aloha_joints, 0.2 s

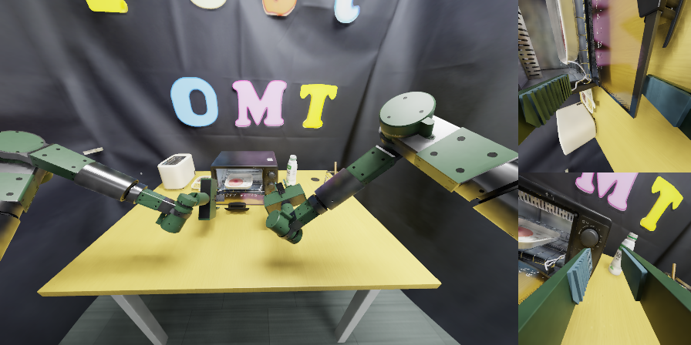R joints 23 106 -43 -96 28 90 114, 704 -97 147, 100 0 -1, 0 -92 40, 35. L joints -31 69 40 -120 -42 65 -29, 691 201 79, 82 -1 -58, -58 0 -82, 85. Torso joints 485. Base. Camera 129 1 491, 90 0 -44, 0 -100 0
[-0.533, 1.213, 0.694, -2.088, -0.728, 1.139, -0.500, 0.99, 0.409, 1.848, -0.750, -1.670, 0.488, 1.563, 1.991, 0.40, 0.485, 0.000, 0.000, 0.000]

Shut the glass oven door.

[-0.533, 1.213, 0.694, -2.088, -0.728, 1.139, -0.500, 1.00, 0.398, 1.835, -0.732, -1.677, 0.452, 1.587, 1.958, 0.40, 0.485, 0.000, 0.000, 0.000]
